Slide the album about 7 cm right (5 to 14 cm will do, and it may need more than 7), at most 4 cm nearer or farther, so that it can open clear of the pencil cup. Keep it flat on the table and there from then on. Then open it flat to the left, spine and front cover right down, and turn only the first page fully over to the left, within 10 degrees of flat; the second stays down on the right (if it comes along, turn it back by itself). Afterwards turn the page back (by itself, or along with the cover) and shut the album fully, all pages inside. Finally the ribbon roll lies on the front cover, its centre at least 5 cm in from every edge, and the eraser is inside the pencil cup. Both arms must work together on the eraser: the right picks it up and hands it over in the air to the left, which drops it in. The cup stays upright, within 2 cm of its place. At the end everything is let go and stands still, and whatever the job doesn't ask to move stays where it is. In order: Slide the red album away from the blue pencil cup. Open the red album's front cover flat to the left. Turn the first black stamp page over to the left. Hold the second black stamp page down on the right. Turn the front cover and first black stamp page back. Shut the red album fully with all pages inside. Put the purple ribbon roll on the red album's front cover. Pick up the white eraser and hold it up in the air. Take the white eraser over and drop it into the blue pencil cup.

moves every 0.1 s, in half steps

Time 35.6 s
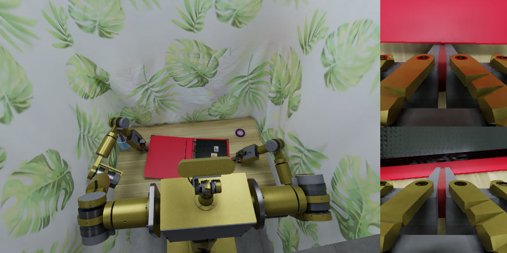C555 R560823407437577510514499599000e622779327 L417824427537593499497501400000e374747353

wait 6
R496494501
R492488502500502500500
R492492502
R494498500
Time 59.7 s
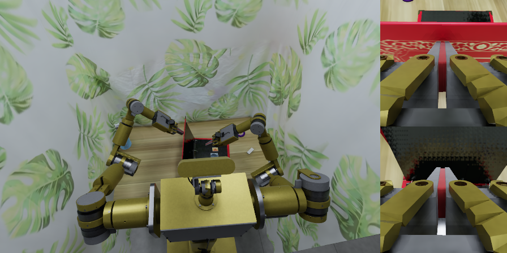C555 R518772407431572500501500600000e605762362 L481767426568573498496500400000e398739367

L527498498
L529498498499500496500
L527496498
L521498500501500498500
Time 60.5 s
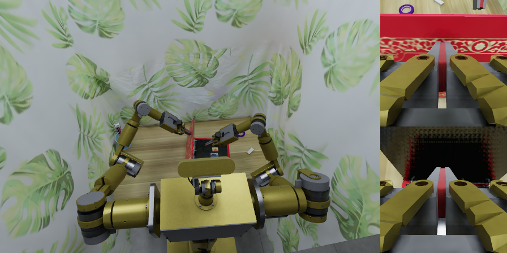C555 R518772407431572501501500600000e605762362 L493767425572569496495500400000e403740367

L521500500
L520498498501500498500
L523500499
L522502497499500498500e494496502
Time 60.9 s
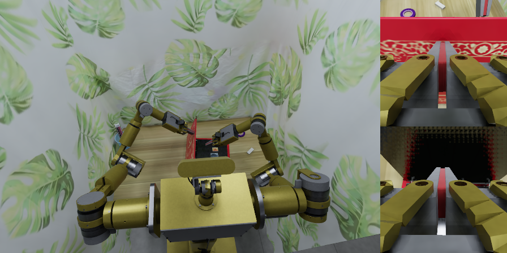C555 R518772407431572501501500600000e605762362 L498766425573568497495500400000e404740367

L520500498e490494503
L516502499499500498500
L515502500
L512502498
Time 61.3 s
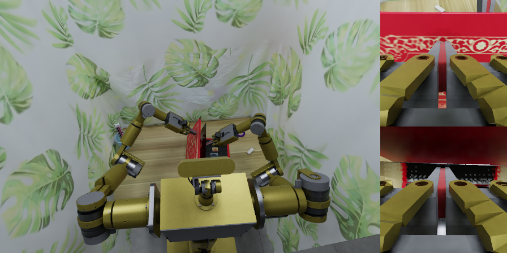C555 R518772407431572501501500600000e605762362 L501767425574567497496500400000e404739367

L510502499
L513502500e490494503
L511502501e487492504
L508502500
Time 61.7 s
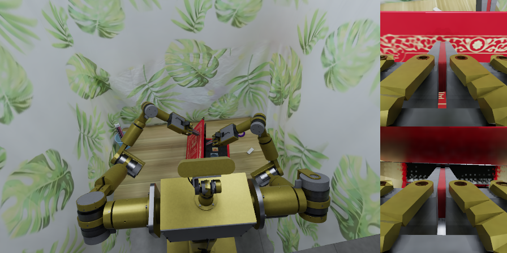C555 R518772407431572501501500600000e605762362 L505767424574567496495500400000e404738368

L506502500
L508500500
L508500500
L504502501e489494503
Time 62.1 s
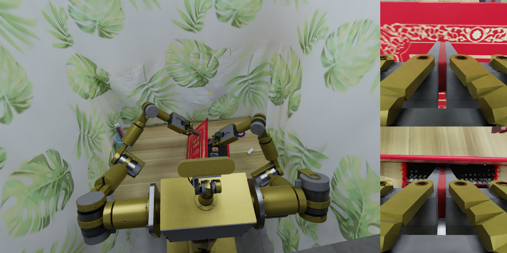C555 R518772407431572501501500600000e605762362 L506767424574567496495500400000e404738368

L506500500e487492504
L504500499
L502502501
L504502501
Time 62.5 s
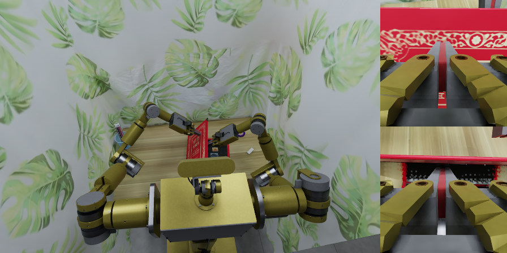C555 R518772407431572501501500600000e605762362 L507767424574567496495500400000e404737369

L504500499
L504500499
L504500501e490492503
L504500501e489492503
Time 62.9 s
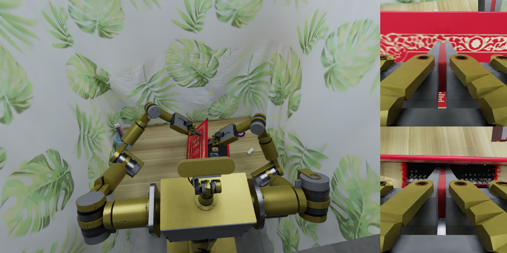C555 R518772407431572501501500600000e605762362 L509767424574567496495500400000e404736369

L502502501
L504502501
L504500499
L504500499
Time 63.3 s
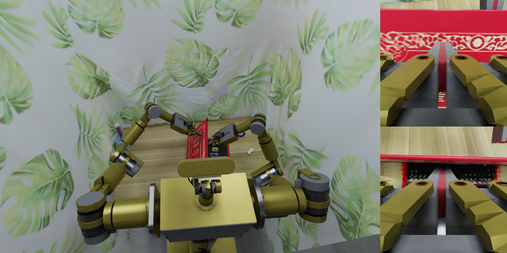C555 R518772407431572501501500600000e605762362 L509768424574567496495500400000e403736369

hold
Le492496502
Le490496503
hold
hold
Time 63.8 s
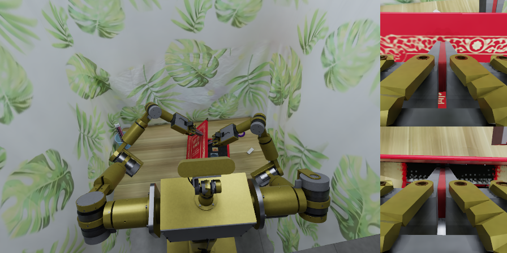C555 R518772407431572501501500600000e605763361 L510768424574567496495500400000e403735370

hold
R511506501500502500500 L494496502
R521512500500504500500 L490494501
R522512497500504500500 L488494502
R524514497500506500500 L488494502
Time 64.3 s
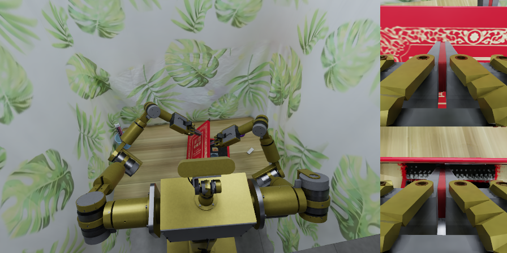C555 R521774407430572502503500600000e607765359 L508767424574567496495500400000e402735370

R525514499500506500500 L488494502
R525514499500506500500 L485494500
R525514499e496516478 L487494500
R518510499500504500500e488512483 L492496500
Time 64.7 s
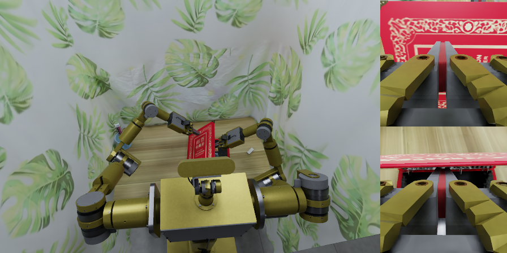C555 R527777407431572505507500600000e609767355 L505766424574567496495500400000e400734370

R514510498 L490496501
R518516499500504500500 L488498502
R523518499499506498500 L486498502
R522518497499506498500 L486496502
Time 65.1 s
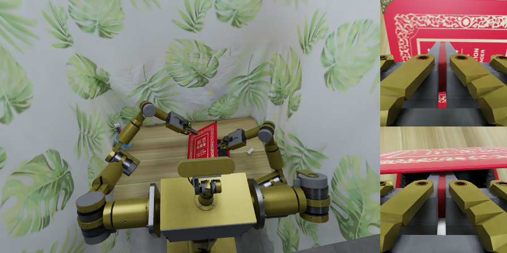C555 R531780406431572507510500599000e610770351 L502765425574567496495500400000e398734369

R522518497e497514476 L486498502
R522518497500504500500e494514475 L487498500
R520516498500506500500 L487496500
R514512498 L490498501
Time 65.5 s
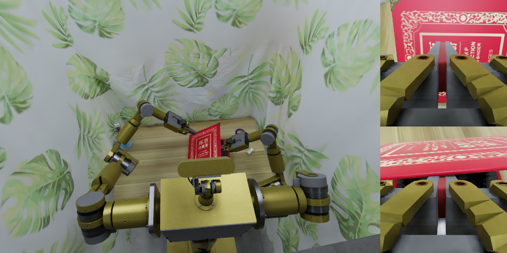C555 R535784406432573510514500599000e610773346 L500765425574567496495500400000e396734369

R515514500500504500500 L490502501500500500514
R516520499500506500500 L490502501500500500511
R518522497 L488502502500500500510
R518522497498504501500e496512474 L487504500
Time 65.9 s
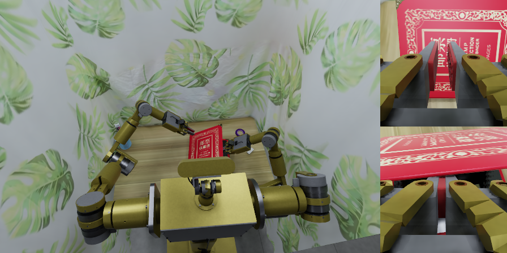C555 R538787406432573512516500599000e612774343 L498765425574567497495500400010e395734369

R520522498498506501500e494512473 L487504500
R518520499500506500500 L486504502500502500500
R518520499500504500500 L486504502
R512516498 L492502500
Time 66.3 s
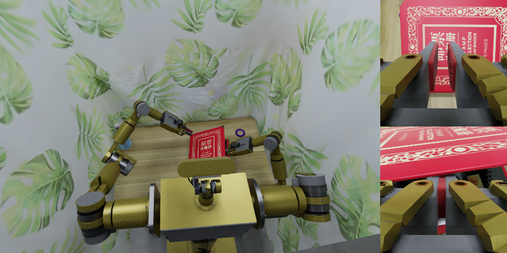C555 R542792406432572514520500598000e612777337 L495766425574567496494500400010e394734369

R512518498500504500500 L492502500500500500512
R514522498500506500500 L488504502500500500512
R516524497500506500500 L487506500500502500509
R514524498 L487506500
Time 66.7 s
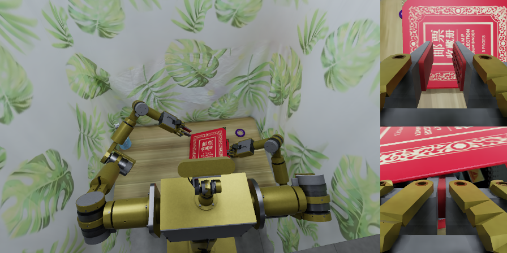C555 R545796405433572517524500597000e614778332 L492766425574567495493500400021e392735368

R514524498499504498500 L488506502
R516524497499506498500 L488506502
R514524498500506500500 L485508500
R510518499 L490506501
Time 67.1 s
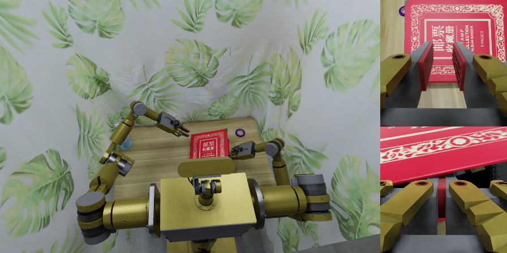C555 R548801405434573519528500596000e615780327 L490768425574567495493500400021e391735368

R512518498498502501500 L492504500500500500511
R514522498498504501500 L489504499502502499511
R516524497500506500500e494506475 L486508502500502500508
R514524498500506500500e492506473 L488506502
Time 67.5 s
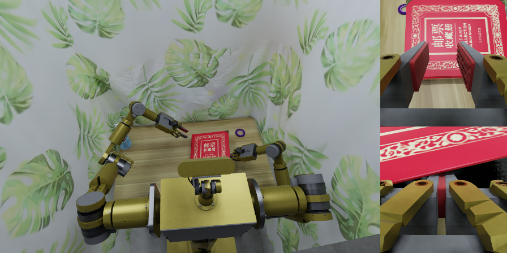C555 R552806405435573522531500595000e616780322 L487769425574567494492500400031e390735367

R514524498 L488506502
R516524497499504498500 L487506500
R516524497499506498500 L487506500
R510516497 L490504501
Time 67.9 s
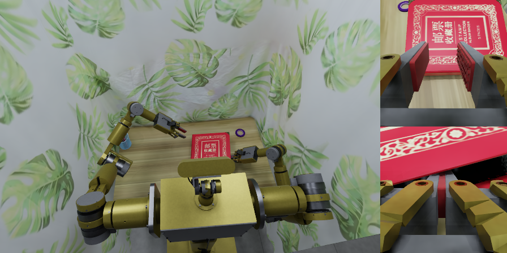C555 R554810405436573523534500594000e616781318 L485770426574567495493500400031e388736366

R512516498500504500500 L488506502500500500513
R516518499 L484508501500502500513
R520520496500504500500 L482508501500502500509
R520520498500506500500 L482510501
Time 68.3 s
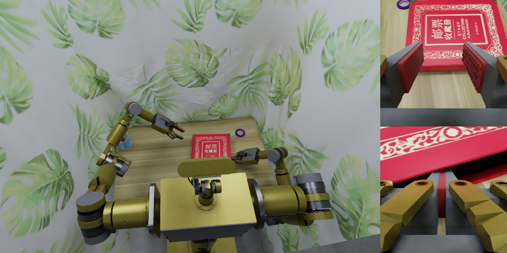C555 R558814405436573526537499593000e617781314 L481772426574567494491500400043e387736366

R518520497 L484510501
R520512498 L480510502500500500511
R520504498 L475510501500502500511
R521502500e499500498 L473512502500502500509
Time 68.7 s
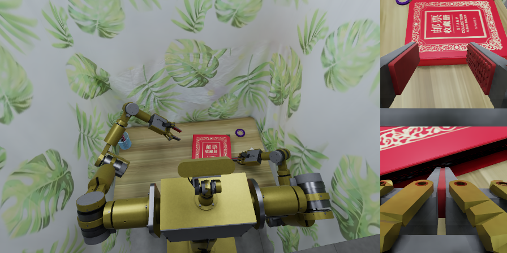C555 R562817405437573527538499592000e619781312 L477774426574567493490501400052e385736365

R518504499e498500499 L478510503
R515492500498502501522 L490504501
R515480502498502501522
R514478504502500499520
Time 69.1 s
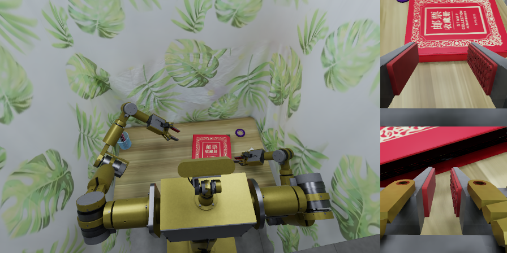C555 R566815404437573526539500592018e619781313 L475775426574567493490501400053e384736365

R512488513501498496519
R511496524498498494515
R509496529498500494511
R508496527498498494500
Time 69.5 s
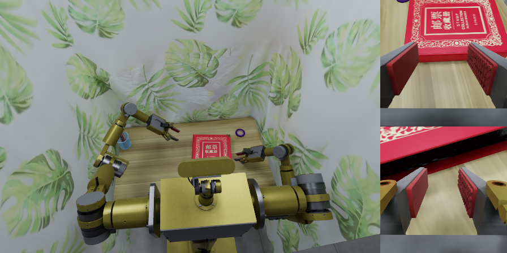C555 R568813409439576525538500593033e621781320 L474775426574567493490500400053e384736365

R508496527498498494500
R509496524498500494500
R507498523498498494511
R506500525498498494511
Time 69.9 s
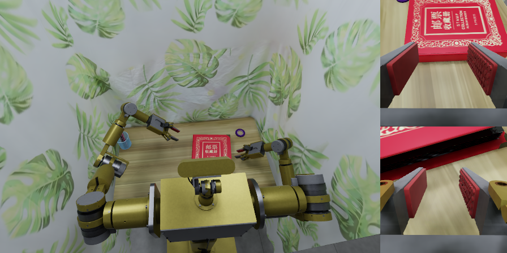C555 R569813414442578523536500593039e621779327 L474775426574567493490500400053e384736365

R507500529498498494509
R509500529498498494500
R508500527498500494500
R506500527498500494500e490490535
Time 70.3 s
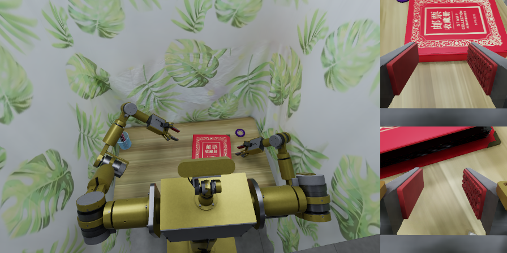C555 R571813420446581521535500593043e622777335 L474775426574567493490500400053e384736365

R506500527498498494500e490490535
R506498525498498494511
R506500527498498494511
R506500527498498494508
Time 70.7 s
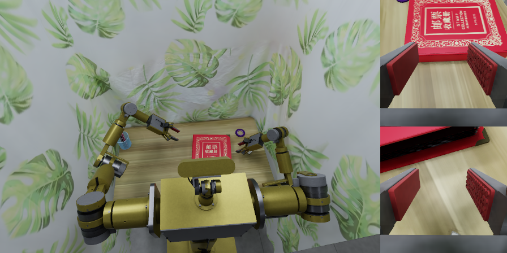C555 R572814425449584519534500594051e621774342 L474775426574567493490500400053e384736365

R508500527498498492500
R506500527498498492500
R507498529498498494500
R508500527498500494500
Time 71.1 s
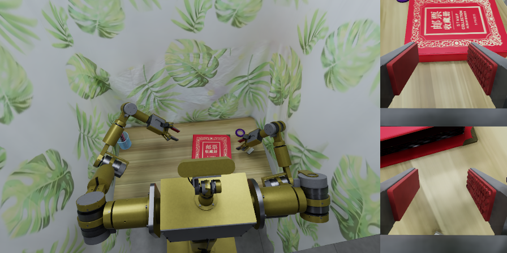C555 R573814431453587516533500595052e620770350 L474775426574567493490500400053e384736365

R508500527498500494512
R506500527498498494512
R506498527498498494509
R508498527498498494500
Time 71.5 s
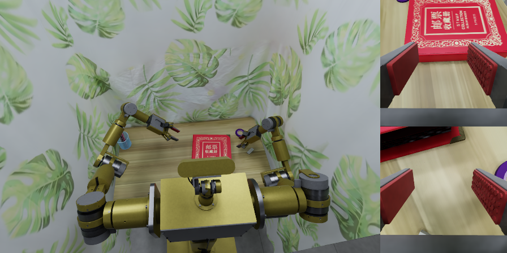C555 R575814436457589514531500595062e620766356 L474775426574567493490500400053e384736365

R508500527500498494500
R506500527500498494500
R506500525498498494500
R508500527498500492511
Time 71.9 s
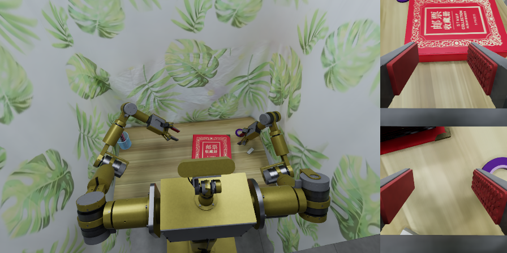C555 R577814442461591513530499595063e619762362 L474775426574567493490500400053e384736365

R508500527498500492511
R506498527498498494509
R506498527498498494500
R508500525496498495500
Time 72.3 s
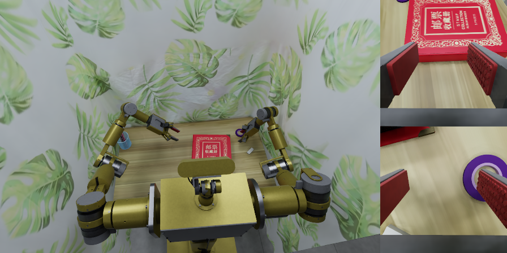C555 R579815448466593511529500596071e618757368 L474775426574567493490500400053e384736365

R506500525498498494500
R505500524498500494500
R505498515
R505498515499498496511
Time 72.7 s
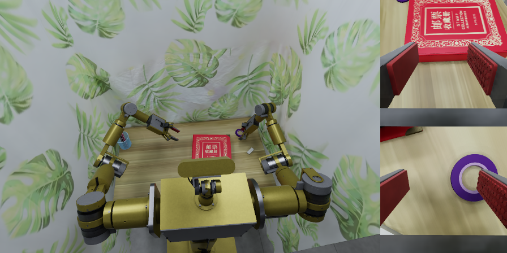C555 R580815452468594509529500596071e617752372 L474775426574567493490500400053e384736365

R503500518499498496511
R503500516499500496509
R504500513
R504500513499498498500
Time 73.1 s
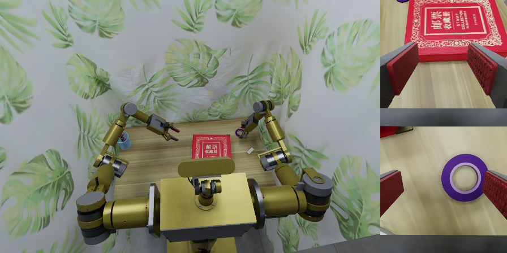C555 R581815456471595508528500596080e615748375 L474775426574567493490500400053e384736365

R503500511
R503498510499500496500
R503500510
R501498510
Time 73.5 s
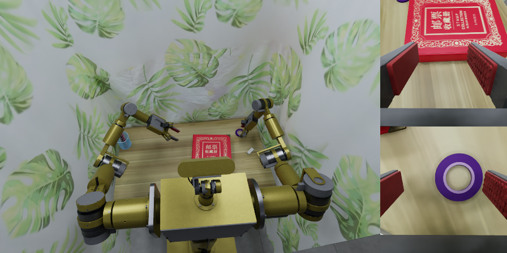C555 R581815458473596508528500596080e614745378 L474775426574567493490500400053e384736365

R502498508499500498500
R502500506
R500500506
R502500506499498498500
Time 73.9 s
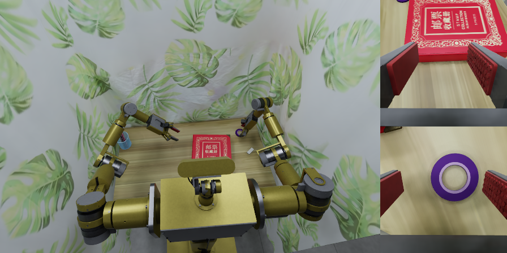C555 R582815459474596507527500596080e613743379 L474775426574567493490500400053e384736365

R502500506
R502500506
R501500504
R501500504499500498500
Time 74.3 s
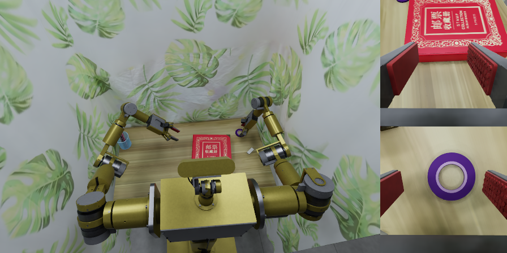C555 R582815460474596507527500596080e613741380 L474775426574567493490500400053e384736365

R499500504
R500498506
R502498506
R501500504499500498500
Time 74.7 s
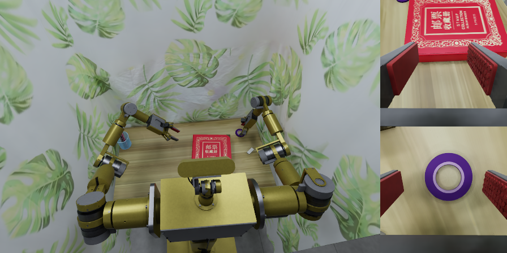C555 R582815461475597506527500596080e612739381 L474775426574567493490500400053e384736365

R501500504
R501500504
R501500504
hold
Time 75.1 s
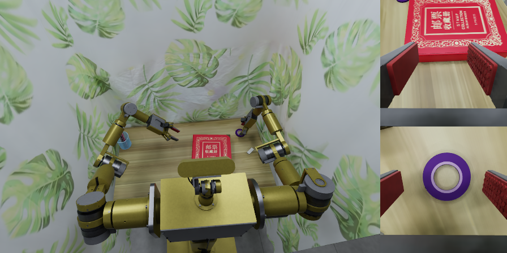C555 R582815462476597506527500596080e611738382 L474775426574567493490500400053e384736365

hold
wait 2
R501508502
R501516502
R501516502
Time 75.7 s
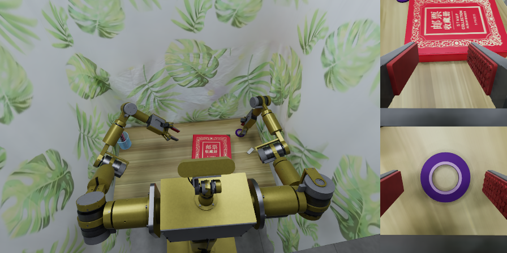C555 R582817463476597506527500596080e611738382 L474775426574567493490500400053e384736365

R501514502
R500514500
R500512500
R501510502
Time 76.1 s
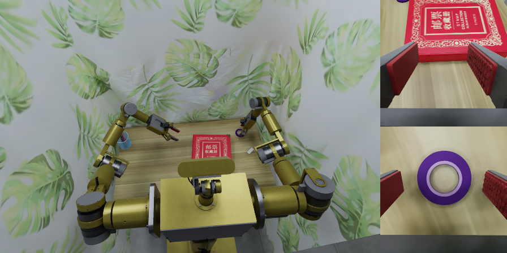C555 R582820463476597506527500596080e610738382 L474775426574567493490500400053e384736365

R501510502
R500510500
R500508500
R501506502
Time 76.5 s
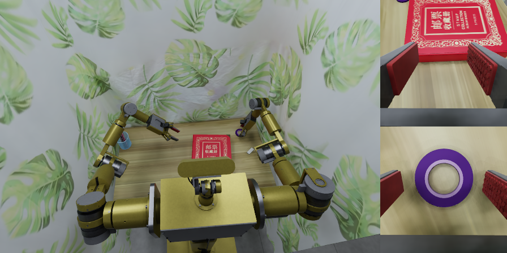C555 R582822463476597506527500596080e610738382 L474775426574567493490500400053e384736365

R501504502
R500504500
R500506500
R500506500
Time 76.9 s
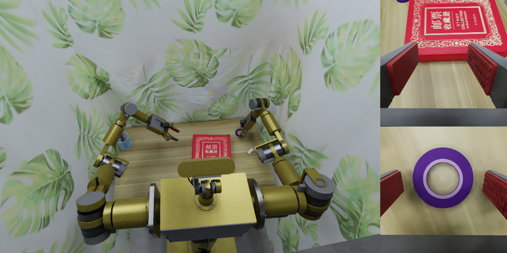C555 R582823463476597506527500596080e610738382 L474775426574567493490500400053e384736365

R498504501
R498504501
R500504500
R500504500
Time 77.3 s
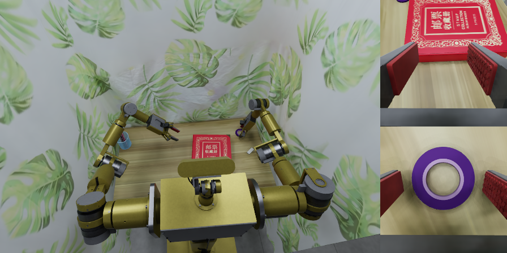C555 R582824463476597506527500596080e609738382 L474775426574567493490500400053e384736365

R500504500
R500504500
R500506500
R500506500
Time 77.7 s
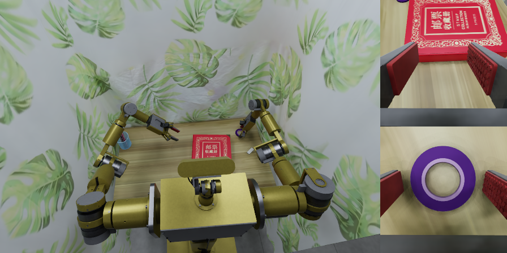C555 R582825463476597506527500596080e609738382 L474775426574567493490500400053e384736365

R500504500
hold
hold
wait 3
R500504500
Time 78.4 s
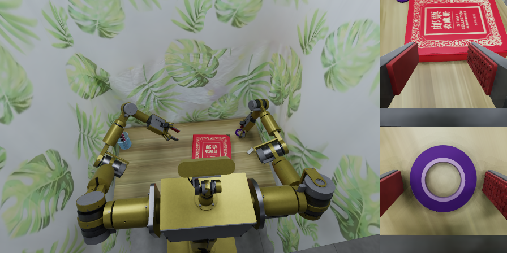C555 R582826463476597506527500596080e609738382 L474775426574567493490500400053e384736365

R500504500
R499504498
R500506500
R500506500
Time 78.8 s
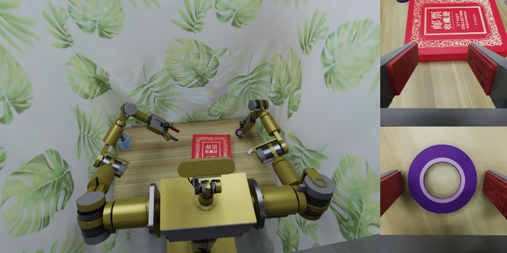C555 R582826463476597507527500596080e609738382 L474775426574567493490500400053e384736365

hold
R500504500
R500506500
R500504500
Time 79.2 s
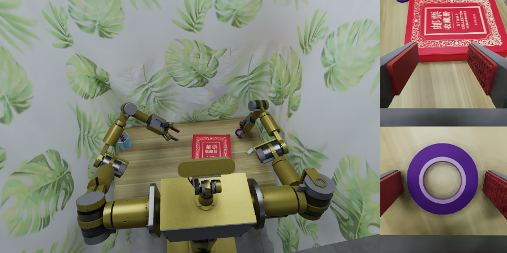C555 R582827463476597506527500596081e609737382 L474775426574567493490500400053e384736365

R500500500
R500500500
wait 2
R500496500
R500490500
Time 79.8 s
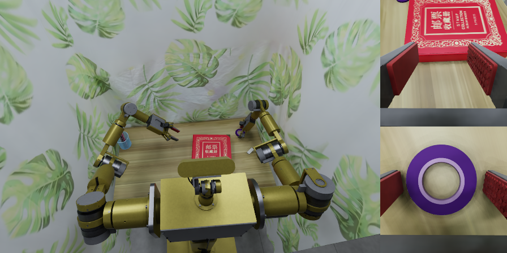C555 R582827464476597507527500596081e609737382 L474775426574567493490500400053e384736365

R500494500500500500495
R500500500500500500495
R500500500500500500495
R502500499500500500494
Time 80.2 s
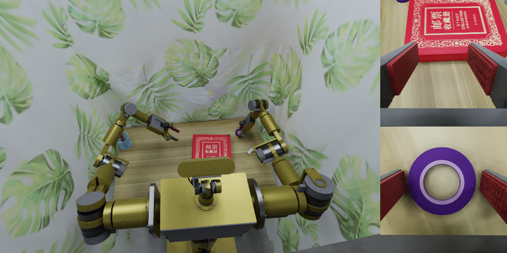C555 R582826464475597507526500596075e609737382 L474775426574567493490500400053e384736365

R502500499500500500494
R500500500500500500494
R500500500500500500494
R500500500500500500494
